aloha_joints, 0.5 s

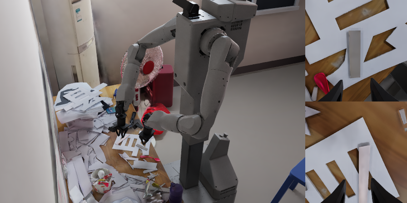R joints -46 -38 92 80 -88 -42 -24, 499 -131 62, 12 12 -99, 49 -87 -4, 33. L joints 40 32 -95 -93 69 50 -25, 372 -3 68, 11 -15 -98, -83 -55 -1, 36. Torso joints -94. Base. Head 0 60. Camera 899 1389 1411, -32 -76 -56, -92 39 0
[0.695, 0.561, -1.654, -1.616, 1.200, 0.873, -0.441, 0.40, -0.803, -0.666, 1.613, 1.398, -1.544, -0.730, -0.424, 0.37, -0.094, 0.000, 0.000, 0.000, 0.000, 1.050]

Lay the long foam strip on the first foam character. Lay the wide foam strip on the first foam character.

[0.690, 0.818, -1.668, -1.854, 1.071, 0.704, -0.375, 0.41, -0.743, -0.891, 1.581, 1.679, -1.454, -0.573, -0.456, 0.38, -0.094, 0.000, 0.000, 0.000, 0.000, 1.050]
